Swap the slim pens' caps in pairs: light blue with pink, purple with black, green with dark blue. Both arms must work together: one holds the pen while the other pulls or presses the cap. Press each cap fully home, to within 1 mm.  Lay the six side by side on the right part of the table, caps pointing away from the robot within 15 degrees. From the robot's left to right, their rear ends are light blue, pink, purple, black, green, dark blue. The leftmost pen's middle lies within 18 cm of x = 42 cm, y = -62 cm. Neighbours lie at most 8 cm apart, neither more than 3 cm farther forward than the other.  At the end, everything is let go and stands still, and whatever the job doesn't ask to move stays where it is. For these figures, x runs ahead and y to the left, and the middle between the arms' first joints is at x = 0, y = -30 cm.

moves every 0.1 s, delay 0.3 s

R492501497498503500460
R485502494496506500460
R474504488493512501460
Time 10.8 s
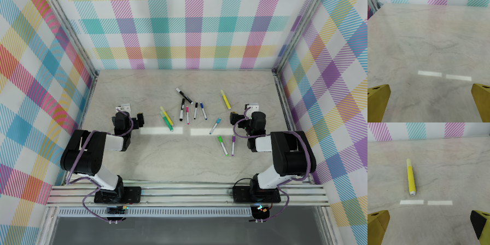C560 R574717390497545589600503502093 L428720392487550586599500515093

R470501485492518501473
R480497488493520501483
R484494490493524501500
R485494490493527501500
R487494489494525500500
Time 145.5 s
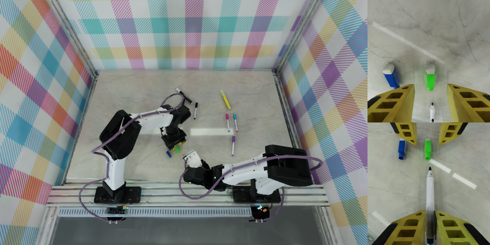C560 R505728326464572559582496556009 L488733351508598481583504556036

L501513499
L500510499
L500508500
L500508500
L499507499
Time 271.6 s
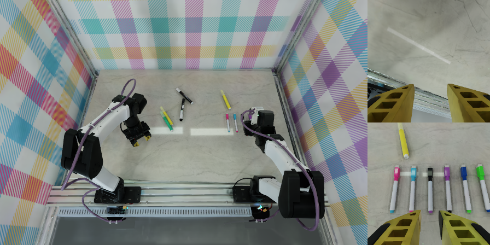C560 R578714372501572569600498501020 L450712348510598482583502556037

R501480496
R501482495
R501485497
R502487498
R502488499
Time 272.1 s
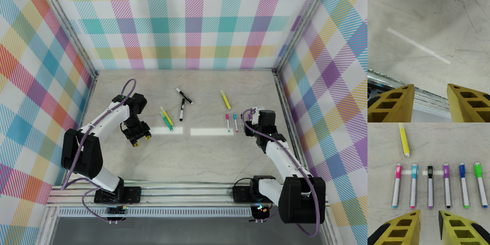C560 R578711370501573569600498501020 L450712348510598482583502556037

R502488500
R501487500
R501488501
R500493500
hold
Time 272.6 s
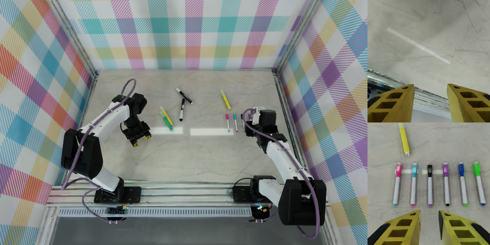C560 R578710369501573568600498501020 L450712348510598482583502556037

hold
hold
hold
hold
hold
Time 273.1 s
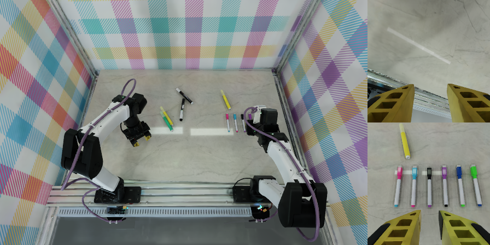C560 R578707369501573568600497501020 L450712348510598482583502556037

hold
hold
hold
hold
hold
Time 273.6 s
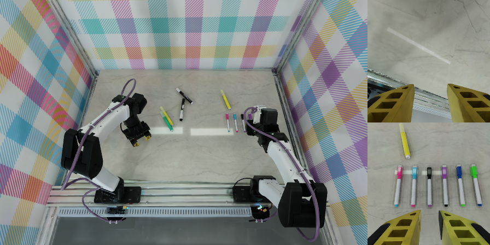C560 R578707369501573568600497501020 L450712348510598482583502556037

hold
hold
hold
hold
hold
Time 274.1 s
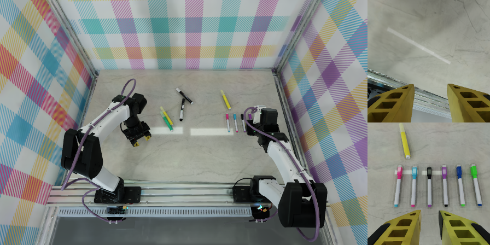C560 R578707369501573568600497501020 L450712348510598482583502556037

done
